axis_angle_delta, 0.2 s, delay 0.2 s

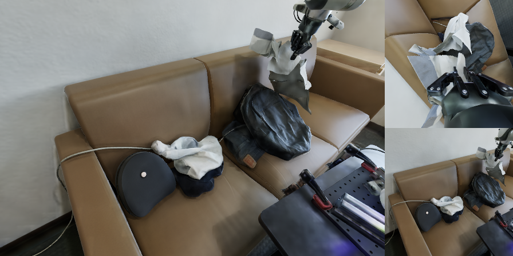R 625 -248 476, 20 -7 -98, -90 39 -21, 25. Camera 99 570 754, 64 -38 -66, -47 -88 5

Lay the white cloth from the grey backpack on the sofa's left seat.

position: -6.5 1.9 8.8; rotation: 0.10 0.99 -0.04 2.3; gripper: 0.0
